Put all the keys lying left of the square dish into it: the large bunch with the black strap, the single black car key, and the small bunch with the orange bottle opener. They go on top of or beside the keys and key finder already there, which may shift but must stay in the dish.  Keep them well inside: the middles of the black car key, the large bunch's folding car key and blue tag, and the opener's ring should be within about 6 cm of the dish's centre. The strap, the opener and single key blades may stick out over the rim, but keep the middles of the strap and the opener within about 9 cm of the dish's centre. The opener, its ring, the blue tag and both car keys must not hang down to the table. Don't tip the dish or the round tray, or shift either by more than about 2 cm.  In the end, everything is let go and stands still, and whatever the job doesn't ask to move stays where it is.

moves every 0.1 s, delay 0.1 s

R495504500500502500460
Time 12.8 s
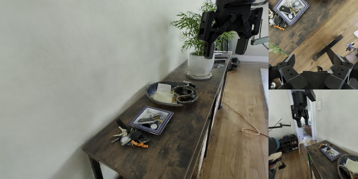C526 R555528341499600501597501524085

R489507500500503500460
R474517501500508500460
R462525500499512500466
R448536500499521499481
R441542500499526499492
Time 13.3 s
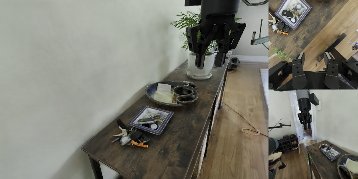C526 R545533343498600502599502512040

R436545500499531499500
R435545500499532500500
R435544500499533500500
R435544500499534499500
R435543500499533499500
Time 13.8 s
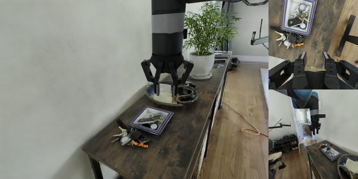C526 R516553344499600501593501463036

R435543499499532499500
R437547499499528500500
R440549499499525500500
R455551499500517499500
R467551498500511499500
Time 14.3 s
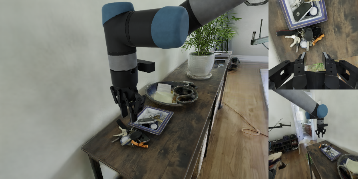C526 R488573345500600500567500426036

R484539497500504499500
R492528496
R498513496
R500508496
R501503496
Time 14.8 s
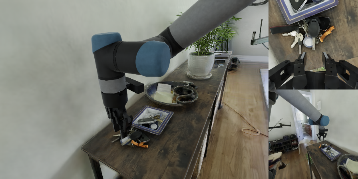C526 R482586346500600500562500421036

R501502496
R501502496
R501502496
R501502497
R501502498
R500501499
hold
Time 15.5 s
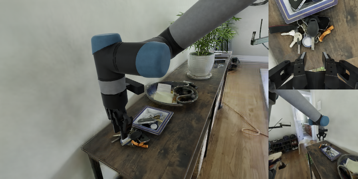C526 R482586345501600500562500422036

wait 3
R499506500500500500483
R498512500500500500483
R497523501500500500484
R496529501
R498526501
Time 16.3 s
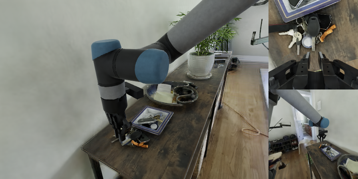C526 R481591345501600500562500422019

R499518500
R501511500
R501509500
R501505500
R501503500
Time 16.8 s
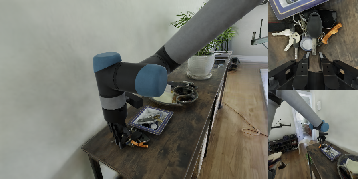C526 R481598345501600500562500422019

R500501500500500500481
R500501500500500500481
R500500501500500500482
R500500501500500500493
R500500501500500500492
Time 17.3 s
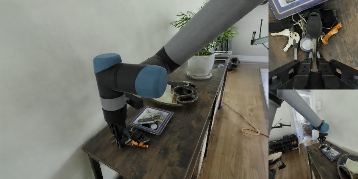C526 R481599345501600500562500422008

R500500501500500500492
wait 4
R500495500
R499490500
R500477502
R501468505
R506463513
R511465521
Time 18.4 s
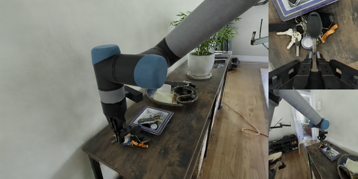C526 R481592345501600500562499422008

R511474520
R508481515
R504491509
R502494507
R501497505
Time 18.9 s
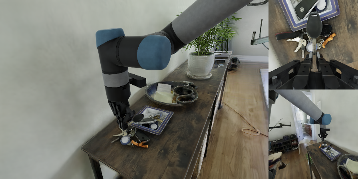C526 R485584351501600500563499422008

R501497504
R501497504
R501498503
R500499502
R500499501
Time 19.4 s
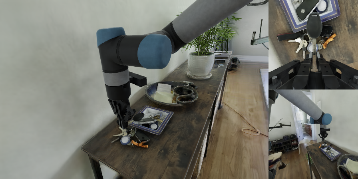C526 R485583352501600500562500422008

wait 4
R503500505499499501492
R506499510498498503492
R515498524493493507492
R521496534489490510492
R528496547483484515493
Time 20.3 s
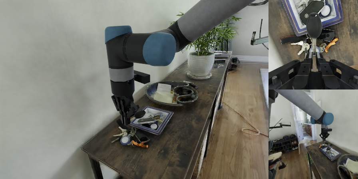C526 R488582357495600495566499425008

R531497552481482518493
R527508545484484515493
R521519533490490510493
R510526516496496504493
R506526508498498502493
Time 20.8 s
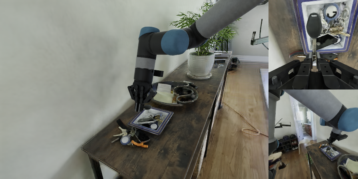C526 R498584375479594472580499440008

R501521501
R501518500
R500510499
R501507498
R501503498
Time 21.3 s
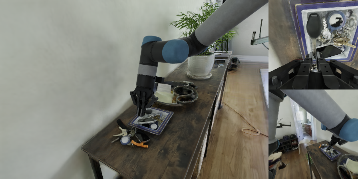C526 R500591377478593470581500442008

R500503499
R500502499
R500502499
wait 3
R500501500500500500514
R500501500500500500514
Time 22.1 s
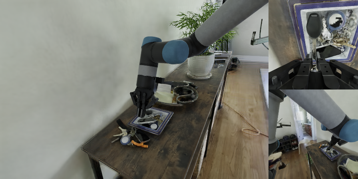C526 R500592377478593470581500442008

R500501500500500500514
R500500499500500500506
hold
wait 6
R500493500501500499500
R500487500502500498500
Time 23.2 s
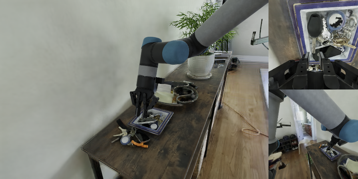C526 R500592377478593470581500442022

R497474495506500496500
R492466488510500493500
R482471471514500490518
R475482459516499489518
R473501456516499489517
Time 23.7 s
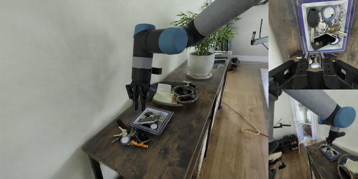C526 R497582372488598482580499441029

R477511461515499490505
R485519475510500493500
R492519485507499495500
R497512495503499498500
R499506496
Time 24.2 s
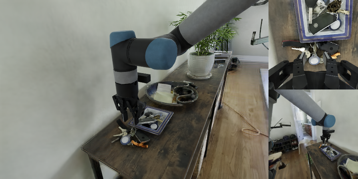C526 R490587360500600500581500441040

R499501497
R499501497
R499500498
R499500498
R499500498
R499500498
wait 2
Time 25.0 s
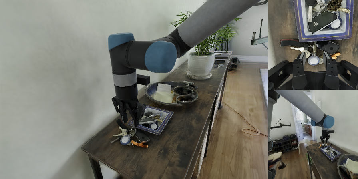C526 R490588359500600500581500441040

hold
hold
R500505500500500500484
R500509501500500500484
R500517501500500500485
R501521500
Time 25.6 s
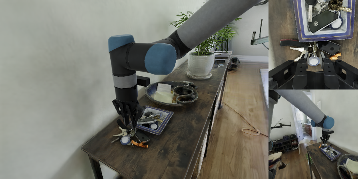C526 R489589359500600500581500441024

R501519500
R501514500
R501509500
R501509500
R501505500
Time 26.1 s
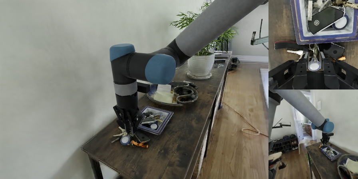C526 R489595360500600501581500442024

R501503500
R501502500499500500476
R501502500499500500476
R501501500500500500478
R502500501500501500492
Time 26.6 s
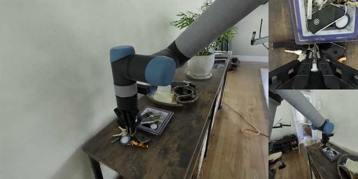C526 R489597359500600500581500442007

R501500501500501500494
R500500501500500500494
R501500501500500500494
hold
hold
